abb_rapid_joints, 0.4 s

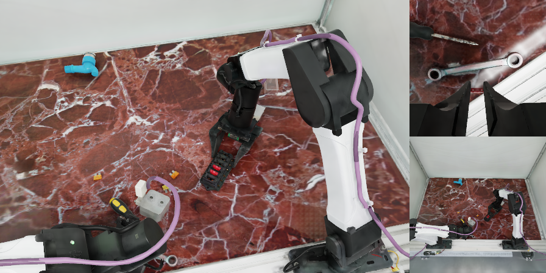R joints 17 125 83 -60 -18 54, 289 -135 10, -29 23 -93, 64 77 0, 53. L joints -81 68 30 -27 -22 -38, 80 89 42, 43 -32 -85, -61 -79 -1, 17. Camera -118 -3 724, 55 -11 -83, -19 -98 0
T_ROB_R: MoveAbsJ [16.7,125.3,83.1,-60.1,-18.1,54.2], vmax, fine, tool0;
T_ROB_R: g_MoveTo 52.7;
T_ROB_L: MoveAbsJ [-80.7,68.5,29.8,-26.8,-21.6,-38.1], vmax, fine, tool0;
T_ROB_L: g_MoveTo 17.3;

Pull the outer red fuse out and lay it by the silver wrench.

T_ROB_R: MoveAbsJ [17.0,127.6,82.1,-56.1,-12.5,53.9], vmax, fine, tool0;
T_ROB_R: g_MoveTo 11.4;
T_ROB_L: MoveAbsJ [-81.3,68.6,27.8,-25.4,-21.3,-38.4], vmax, fine, tool0;
T_ROB_L: g_MoveTo 0.0;
